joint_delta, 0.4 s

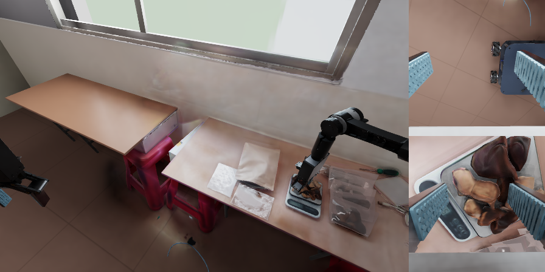R joints -14 49 -64 76 75 -10, 577 -412 62, 8 -11 -99, 58 -80 14, 66. L joints -22 6 -110 80 -111 152, 364 445 315, -3 1 -100, 1 -100 -1, 84. Torso joints 135. Base. Camera 107 4 764, 75 -1 -66, -1 -100 0

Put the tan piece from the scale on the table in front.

R482508511493484504493 B500500500
